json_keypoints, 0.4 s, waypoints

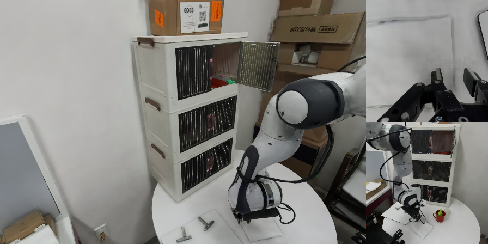R 502 24 39, 0 0 -100, 22 98 0, 36. Camera 57 438 832, 85 -27 -44, -32 -95 -4
{"arm": {"points": [502.6, 23.9, 158.9, 496.4, -3.3, 38.9, 508.5, 51.0, 38.9]}}

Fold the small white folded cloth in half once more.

{"arm": {"points": [504.5, 23.6, 132.1, 498.1, -3.6, 12.1, 510.7, 50.7, 12.1]}}
